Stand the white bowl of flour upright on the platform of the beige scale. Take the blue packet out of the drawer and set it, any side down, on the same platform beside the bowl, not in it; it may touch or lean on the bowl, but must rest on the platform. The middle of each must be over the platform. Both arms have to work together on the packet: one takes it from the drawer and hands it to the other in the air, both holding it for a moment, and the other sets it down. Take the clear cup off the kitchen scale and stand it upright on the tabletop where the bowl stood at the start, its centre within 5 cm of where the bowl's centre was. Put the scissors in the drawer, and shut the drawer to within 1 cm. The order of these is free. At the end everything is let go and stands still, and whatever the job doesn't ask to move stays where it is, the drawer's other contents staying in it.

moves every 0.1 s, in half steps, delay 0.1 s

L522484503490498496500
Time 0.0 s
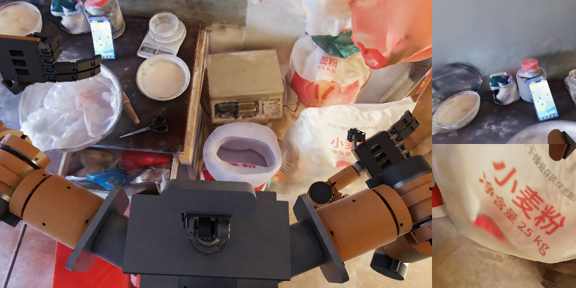C570 R639785366502581558400500504149e643778277 L377730407506563577588460526151e325750352

L544468506480498493500
Re487500479 L562454507474498491495
Re483500473 L574444507468498489495
L574438503468498491500
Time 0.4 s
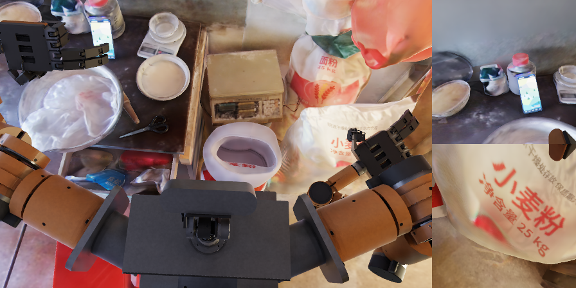C570 R639785366502581558400500504149e642778275 L390721409510578562584460537146e326744357

L572436497470498491500
L572430491470498491496
L571428485468498491500
Re487500483 L571424479468498491500
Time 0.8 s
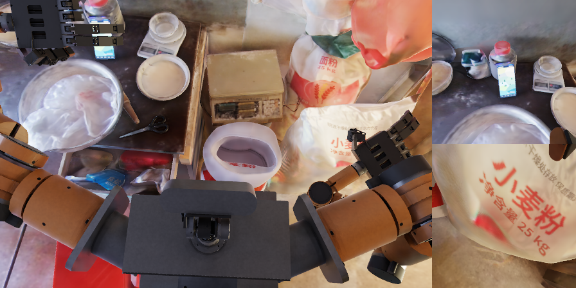C570 R639785366502581558400500504149e641778274 L406706407515591540580466548142e327733364

Re489500482 L567424475470498491500
L567422471470498489495
L565420467468498489495
L559422465470498489500
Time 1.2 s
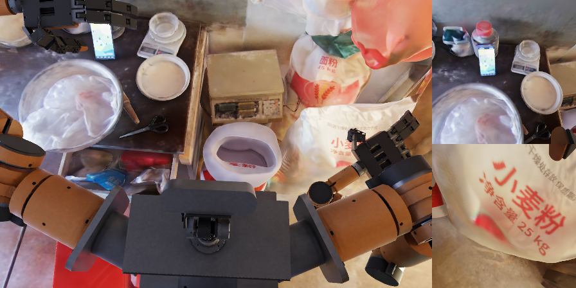C570 R639785366502581558400500504149e640778273 L421689400522596515577474558136e328721368

L558422463470498489500
L556426463470498489494
L551430466471498487494
L549438472469498485500e523486513
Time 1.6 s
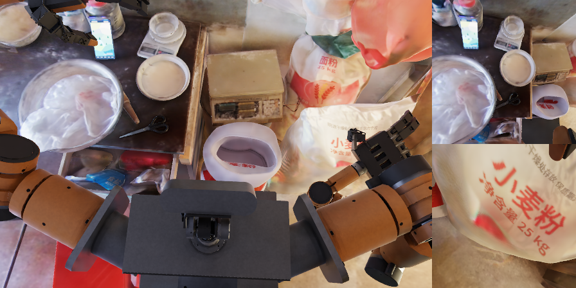C570 R639785366502581558400500504149e640778272 L434672392531595490574482565129e331712370

L547444476471498483500
L544464490471498481490
L538484502471496483490
L539512528473492481493e494528492
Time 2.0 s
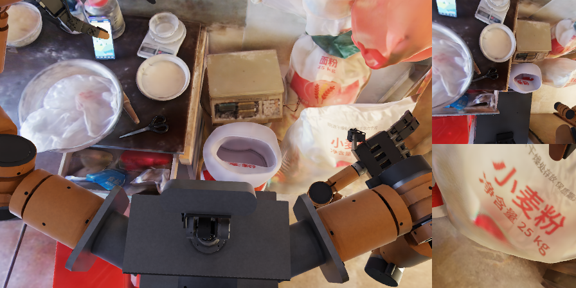C570 R639785366502581558400500504149e640778272 L443664390544584469570489570119e334714371

L538536550475490481493e498548490
R474482499502494504500 L543548560475486481492
R448464498502488508500 L547550570479482479493
R424454499505482512500 L563540569479480481493
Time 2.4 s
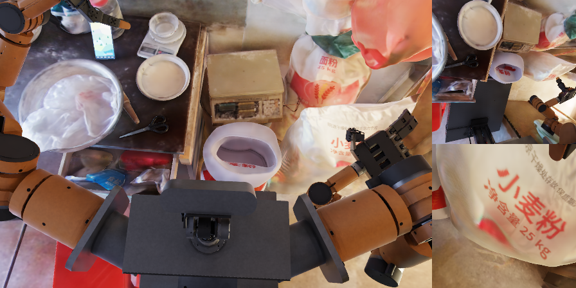C570 R633782366497581559400497500149e638778272 L453672403561570462560491579102e336721371

R410448504507478516500 L579524565479476483494e526500507
R406456512507474516500 L586528550486474493494e510448510
R407464518507470512500 L588538538490474500494
R411472522506466510500 L578552533498470508494
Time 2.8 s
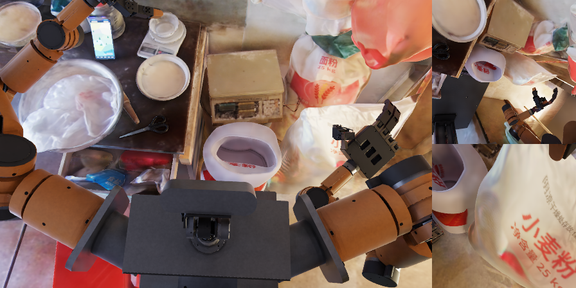C570 R613772368477577560403487479149e635779274 L471679416573560468542498591088e342719373

R419480524508466510500e522504537 L563566525505470516495e539440516
R421484525506466508500e528502545 L547578524505474520496
R425484527506466506500 L531584521507476522500
R427486529504466506491 L517590521509476524500
